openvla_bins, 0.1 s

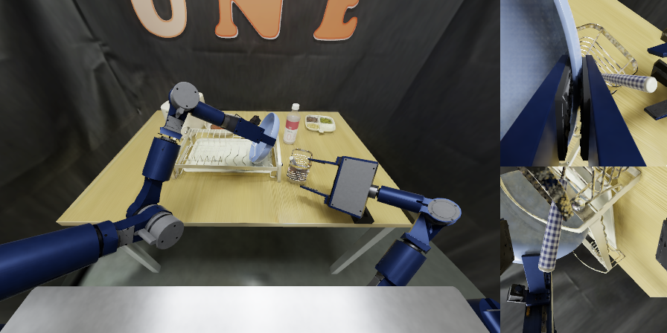R 195 25 565, -73 -23 64, -24 97 7, 86. L 71 -87 586, 81 25 53, 45 34 -83, 4. Base. Head 0 44. Camera 512, 1 -72 -69

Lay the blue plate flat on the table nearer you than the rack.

128 128 128 128 128 128 255 126 127 126 129 133 124 0 128 128 128 128 128
